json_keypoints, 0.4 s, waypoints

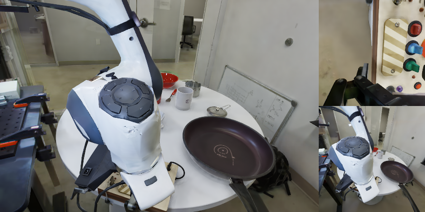R 437 -331 38, 18 21 -96, 64 72 27, 81. Camera 322 -597 474, 40 76 -51, 90 -42 7
{"arm": {"points": [415.4, -355.5, 153.2, 404.9, -366.8, 24.0, 469.4, -294.8, 51.6]}}

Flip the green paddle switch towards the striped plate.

{"arm": {"points": [414.3, -356.0, 153.6, 404.0, -367.1, 24.4, 468.3, -295.4, 52.0]}}
